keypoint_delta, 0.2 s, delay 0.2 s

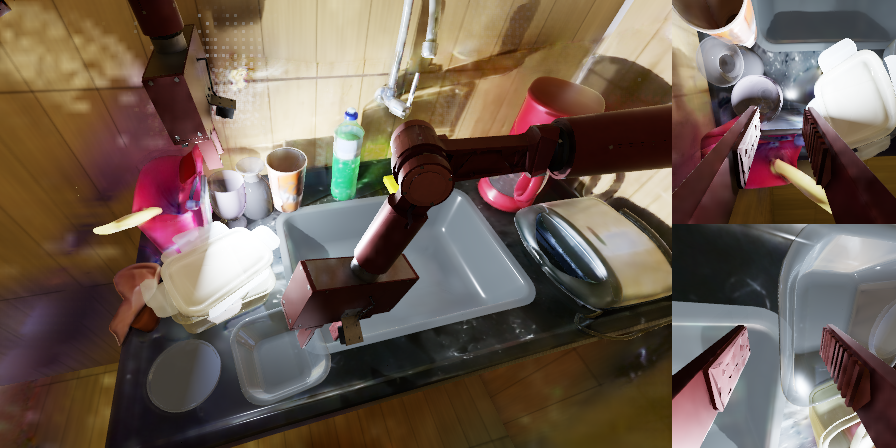R 8 478 196, -31 94 -13, -87 -34 -35, 48. L -173 322 420, 11 99 2, 21 -1 -98, 30. Base. Head -8 48. Camera 529, 5 75 66, 100 -7 0

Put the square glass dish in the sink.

R495515498464487485535515514 L500500500499500504501500496 B500500500
